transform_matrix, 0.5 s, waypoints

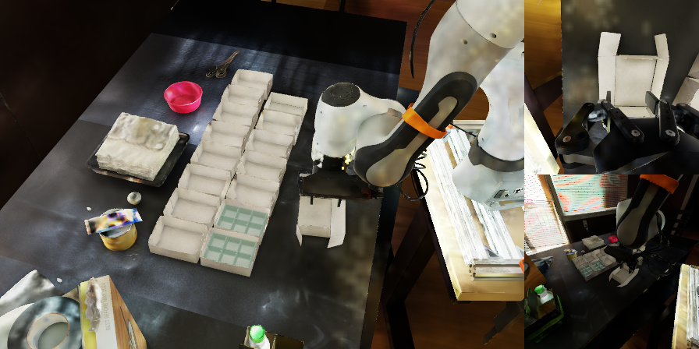R 417 76 66, -3 -2 -100, 99 -14 -3, 62. Camera 580 717 916, -1 -65 -76, -100 1 0
matrix: 0.136 0.990 -0.031 0.417 0.990 -0.137 -0.023 0.076 -0.027 -0.027 -0.999 0.066; gripper: 0.062

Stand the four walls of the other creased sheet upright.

matrix: 0.149 0.989 -0.019 0.379 0.989 -0.149 0.008 0.084 0.005 -0.020 -1.000 0.073; gripper: 0.064
